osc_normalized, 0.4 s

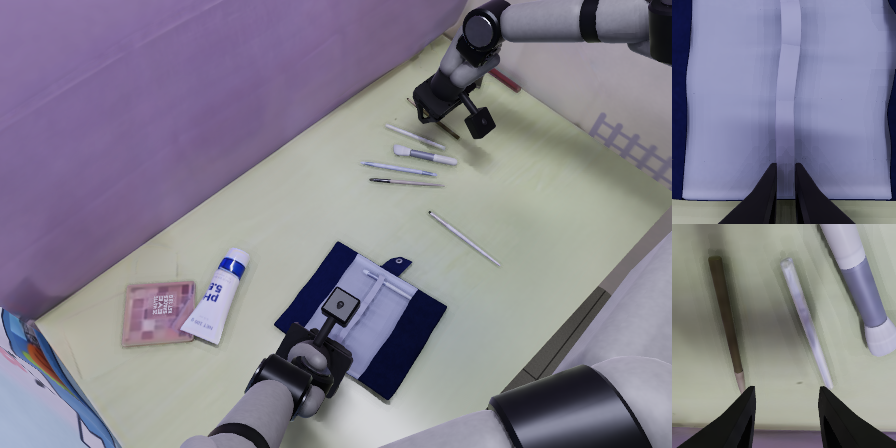R 478 -349 67, 26 -3 -97, 7 100 -2, 34. L 302 107 24, 9 -50 -86, -99 -17 0, 10. Camera 103 303 889, 35 -37 -86, -72 -69 0

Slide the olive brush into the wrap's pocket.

[0.057, -0.137, -0.080, -0.005, 0.014, -0.015, 0.21, 0.000, 0.000, 0.000, 0.000, 0.000, 0.000, 1.00]
